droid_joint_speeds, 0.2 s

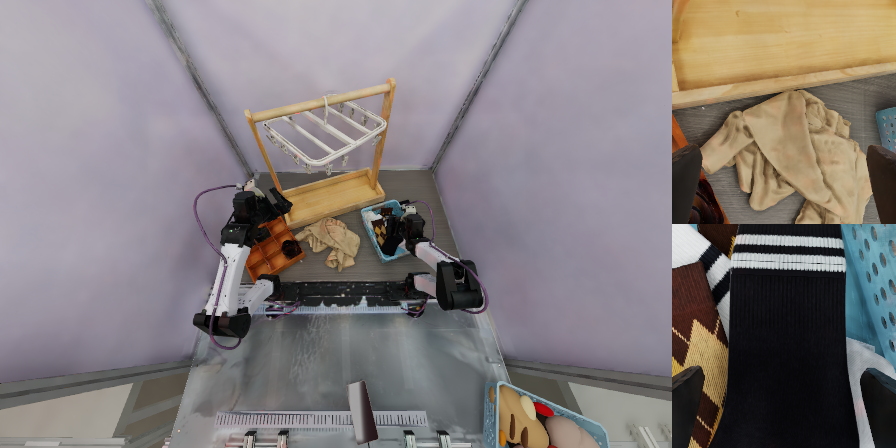R joints 3 65 19 11 -3 7, 299 -270 62, 80 11 -59, 4 -99 -12, 86. L joints -5 50 62 -41 5 -30, 272 245 298, 86 -18 -49, 9 -88 48, 88. Camera -188 4 950, 50 2 -86, -1 -100 -3

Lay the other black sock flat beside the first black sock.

[-0.01, 0.01, -0.03, 0.03, -0.01, 0.01, 0.01, 0.00, 0.00, 0.00, 0.00, 0.00, 0.00, 0.00]
